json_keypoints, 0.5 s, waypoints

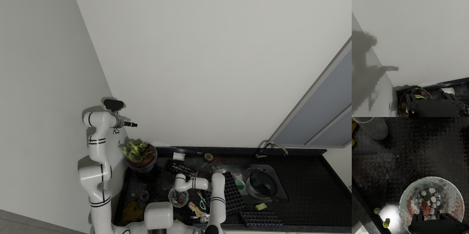R 269 -83 71, 0 0 -100, 84 -54 0, 31. L 523 225 592, 61 -7 -79, -16 -99 -3, 62. Camera -53 -57 1255, 70 1 -72, 2 -100 1
{"right": {"points": [269.0, -82.3, 190.7, 248.0, -69.0, 70.6, 290.7, -96.1, 70.8]}, "left": {"points": [449.1, 233.8, 686.8, 516.3, 184.7, 591.2, 529.0, 265.6, 593.6]}}

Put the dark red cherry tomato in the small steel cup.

{"right": {"points": [270.9, -77.7, 150.5, 249.3, -63.9, 30.5, 292.4, -91.3, 30.4]}}
